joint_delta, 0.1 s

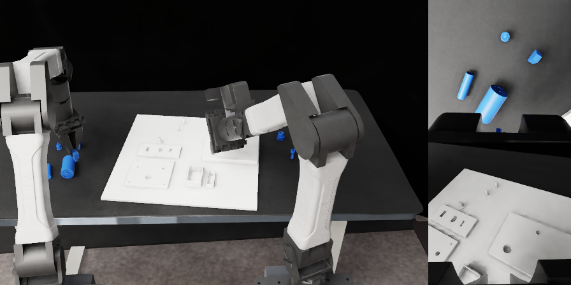R joints 20 89 48 4 -2 4, 380 -99 77, 73 31 -61, 34 -94 -8, 29. L joints 5 124 107 -70 -4 -31, 396 272 73, 5 7 -100, 59 -81 -3, 10. Camera -542 -43 776, 81 -4 -59, -5 -100 0

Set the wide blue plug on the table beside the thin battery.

R401525596331479494499 L593548594458525707490
